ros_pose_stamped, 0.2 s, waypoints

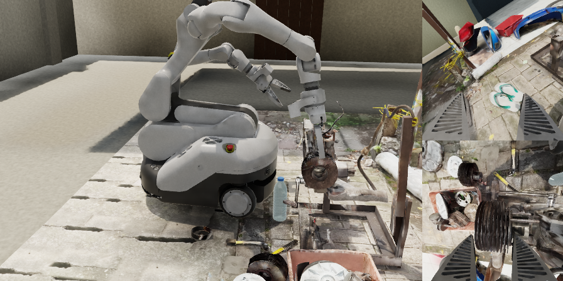R 525 -444 446, 22 -21 -95, -3 97 -22, 80. L 355 285 465, 80 3 -61, -28 -87 -41, 119. Base. Camera 431 -2029 1056, -19 92 -34, 98 20 0
right_pose: {position: {x: 0.5249, y: -0.4435, z: 0.4464}, orientation: {x: -0.026, y: 0.988, z: -0.110, w: 0.107}}
right_gripper: {position: 0.0799}
left_pose: {position: {x: 0.3555, y: 0.2853, z: 0.4648}, orientation: {x: -0.867, y: 0.224, z: -0.425, w: 0.128}}
left_gripper: {position: 0.1192}
base: {forward: 0.0000, left: 0.0000, turn_left: 0.000}

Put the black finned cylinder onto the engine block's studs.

right_pose: {position: {x: 0.5253, y: -0.4399, z: 0.4466}, orientation: {x: -0.025, y: 0.988, z: -0.108, w: 0.108}}
right_gripper: {position: 0.0602}
left_pose: {position: {x: 0.3555, y: 0.2853, z: 0.4648}, orientation: {x: -0.867, y: 0.224, z: -0.426, w: 0.129}}
left_gripper: {position: 0.1198}
